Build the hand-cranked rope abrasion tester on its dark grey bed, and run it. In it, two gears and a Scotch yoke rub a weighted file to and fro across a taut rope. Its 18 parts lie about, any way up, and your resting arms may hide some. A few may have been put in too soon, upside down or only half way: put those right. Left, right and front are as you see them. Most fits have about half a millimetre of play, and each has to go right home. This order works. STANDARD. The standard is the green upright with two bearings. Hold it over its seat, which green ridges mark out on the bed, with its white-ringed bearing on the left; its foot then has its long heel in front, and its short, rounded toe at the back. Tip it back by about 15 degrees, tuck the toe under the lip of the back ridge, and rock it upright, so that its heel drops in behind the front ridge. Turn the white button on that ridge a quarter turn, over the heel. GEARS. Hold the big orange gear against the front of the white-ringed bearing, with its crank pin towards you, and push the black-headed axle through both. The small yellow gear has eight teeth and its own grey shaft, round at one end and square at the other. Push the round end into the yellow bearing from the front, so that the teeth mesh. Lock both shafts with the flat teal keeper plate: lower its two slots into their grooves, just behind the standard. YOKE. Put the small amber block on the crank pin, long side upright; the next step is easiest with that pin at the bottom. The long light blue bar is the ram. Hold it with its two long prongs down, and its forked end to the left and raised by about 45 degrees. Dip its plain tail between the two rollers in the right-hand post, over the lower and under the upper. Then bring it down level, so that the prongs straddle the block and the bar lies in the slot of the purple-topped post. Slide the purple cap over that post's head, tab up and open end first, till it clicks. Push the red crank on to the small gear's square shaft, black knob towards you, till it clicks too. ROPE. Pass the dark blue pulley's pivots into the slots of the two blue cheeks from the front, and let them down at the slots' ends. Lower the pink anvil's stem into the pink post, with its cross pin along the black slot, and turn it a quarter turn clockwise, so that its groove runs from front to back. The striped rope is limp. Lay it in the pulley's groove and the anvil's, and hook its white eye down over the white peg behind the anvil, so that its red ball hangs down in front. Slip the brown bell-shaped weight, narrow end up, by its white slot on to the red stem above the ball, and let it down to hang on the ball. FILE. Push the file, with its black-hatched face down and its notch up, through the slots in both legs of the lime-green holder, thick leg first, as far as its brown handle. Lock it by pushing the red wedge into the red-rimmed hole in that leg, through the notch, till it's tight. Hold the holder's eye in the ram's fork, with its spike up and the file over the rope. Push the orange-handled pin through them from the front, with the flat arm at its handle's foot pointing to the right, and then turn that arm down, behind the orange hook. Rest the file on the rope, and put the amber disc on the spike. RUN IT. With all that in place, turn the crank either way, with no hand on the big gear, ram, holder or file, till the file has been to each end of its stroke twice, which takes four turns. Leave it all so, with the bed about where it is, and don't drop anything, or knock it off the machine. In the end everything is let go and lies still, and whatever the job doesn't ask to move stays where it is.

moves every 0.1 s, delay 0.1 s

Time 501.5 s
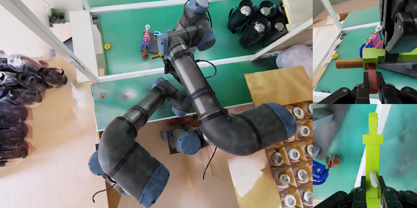C580 R527693357477597489544500410018 L524691344451547573587529540013

R500501498 L497499504
R500501497 L498499504
R500501497 L498499503
R500501497 L498499503
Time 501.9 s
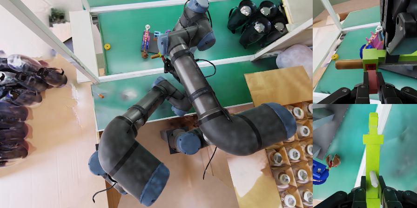C580 R527693357477597489544500410018 L524691345451547573587529540013

R500501497 L498499503
R500501497 L498499503
R500502497 L498499503
R500502497 L498499503
